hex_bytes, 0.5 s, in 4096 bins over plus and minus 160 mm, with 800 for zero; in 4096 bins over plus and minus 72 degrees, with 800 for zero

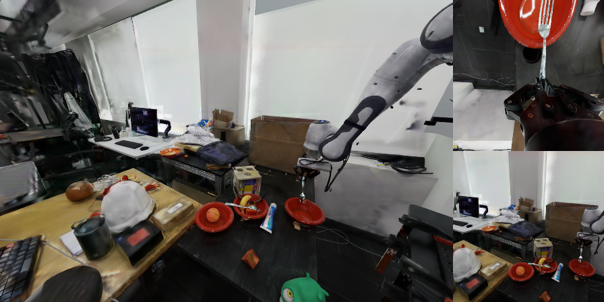R 442 447 699, 3 99 11, -91 -2 41, 16. Camera 565, 0 36 93, 100 -1 0

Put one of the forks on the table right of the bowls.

4506BAB26858885AE5FFF
